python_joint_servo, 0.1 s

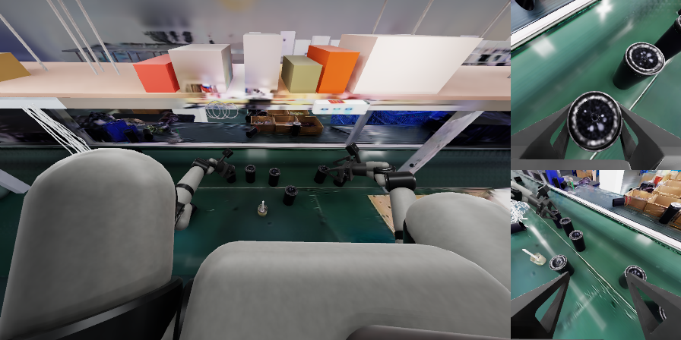R joints 11 29 27 -118 3 34 -73, 540 -290 220, 58 64 -50, 72 -69 -5, 89. L joints -21 21 -11 -66 -2 21 -46, 649 203 84, 50 -50 -71, -71 -71 1, 61. Torso joints 701. Base. Camera 63 58 673, 71 0 -71, 1 -100 1
right.servo_j([0.193, 0.507, 0.469, -2.066, 0.050, 0.590, -1.273])
right.gripper.move(0.089)
left.servo_j([-0.361, 0.365, -0.200, -1.160, -0.042, 0.361, -0.802])
left.gripper.move(0.061)
torso.move(0.701)
base.move(0.000, 0.000, 0.000)

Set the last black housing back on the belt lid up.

right.gripper.move(0.090)
left.servo_j([-0.374, 0.328, -0.181, -1.090, -0.072, 0.309, -0.804])
left.gripper.move(0.020)
